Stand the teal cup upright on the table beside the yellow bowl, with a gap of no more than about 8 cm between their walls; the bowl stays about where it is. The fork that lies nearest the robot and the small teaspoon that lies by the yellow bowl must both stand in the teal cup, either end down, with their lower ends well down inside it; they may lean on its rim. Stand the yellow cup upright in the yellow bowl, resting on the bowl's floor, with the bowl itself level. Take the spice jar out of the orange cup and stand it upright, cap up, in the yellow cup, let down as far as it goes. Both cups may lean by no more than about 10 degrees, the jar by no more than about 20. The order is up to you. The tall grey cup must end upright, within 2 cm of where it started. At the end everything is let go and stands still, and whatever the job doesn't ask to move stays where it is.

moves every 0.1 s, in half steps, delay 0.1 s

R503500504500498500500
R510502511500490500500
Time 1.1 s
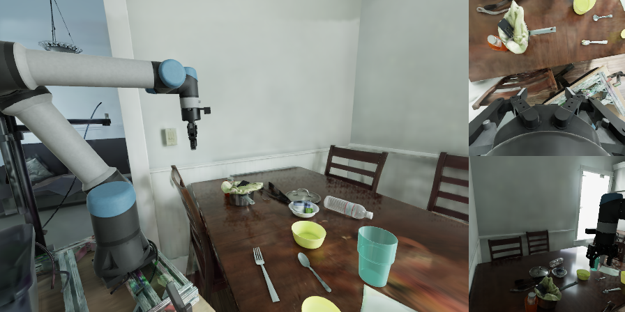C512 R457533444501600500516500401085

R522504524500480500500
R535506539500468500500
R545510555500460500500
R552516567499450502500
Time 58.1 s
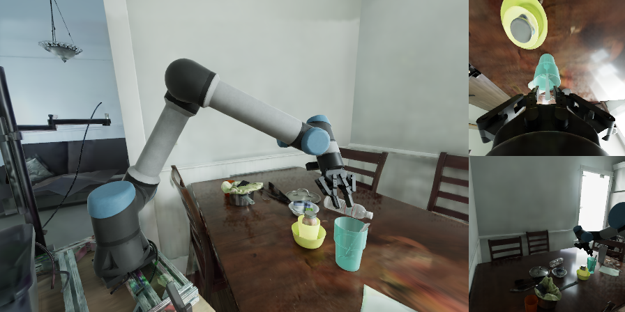C512 R583571386509584447598501518033

R503492504
R502492501
R502492501
R501494503
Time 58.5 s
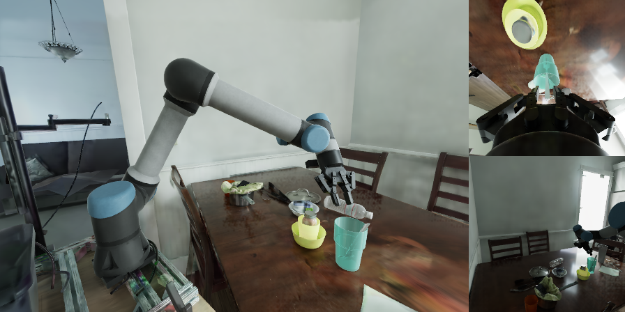C512 R583570386509584447598500518033

hold
hold
hold
hold
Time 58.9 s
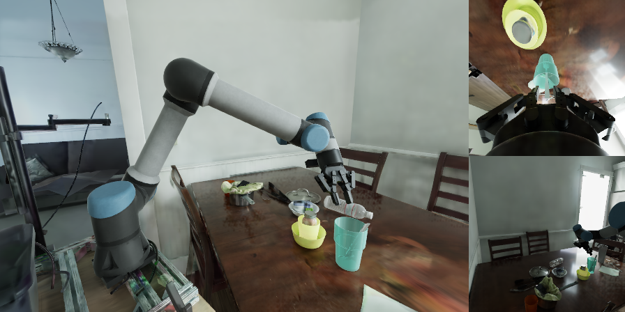C512 R583570387510584447598500518033

hold
hold
hold
hold
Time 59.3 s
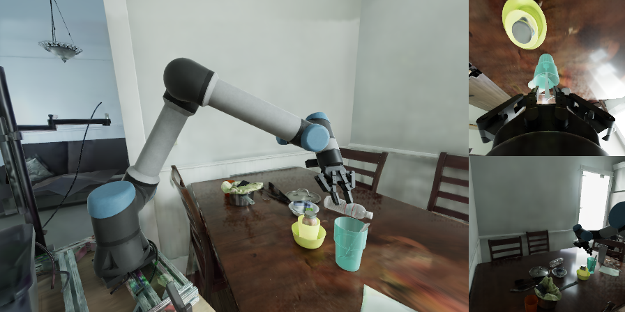C512 R583570387510584447598500518033

hold
hold
hold
hold
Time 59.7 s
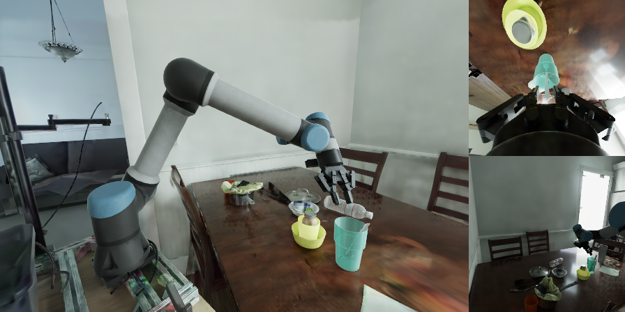C512 R583570387510584447598500518033

hold
hold
hold
hold
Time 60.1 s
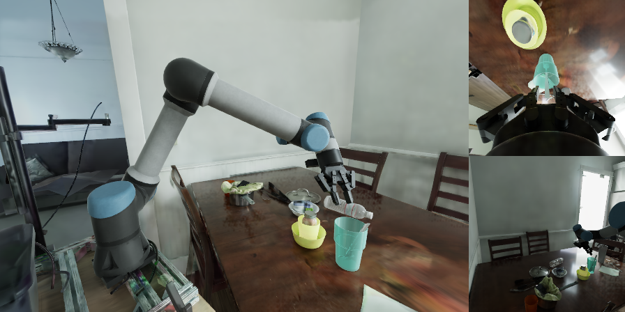C512 R583570387510584447598500518033

done
